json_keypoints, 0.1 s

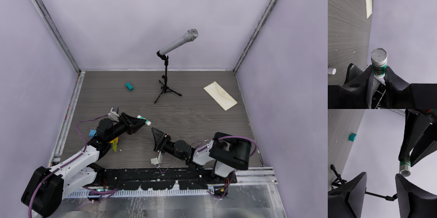R 205 19 136, 52 85 -12, -23 27 93, 45. L 240 77 181, 65 -73 -18, 12 -13 98, 19. Camera -145 -3 951, 51 -3 -86, -2 -100 2
{"right": {"points": [142.1, -82.2, 150.4, 212.1, 10.4, 106.1, 196.9, 28.1, 166.6]}, "left": {"points": [161.6, 165.1, 202.6, 242.5, 74.5, 199.7, 237.8, 79.7, 161.8]}}

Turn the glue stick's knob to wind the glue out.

{"right": {"points": [139.1, -90.6, 165.5, 211.0, 7.0, 139.0, 191.6, 16.8, 198.9]}, "left": {"points": [161.6, 165.2, 202.6, 241.4, 75.8, 190.5, 238.9, 78.5, 170.9]}}
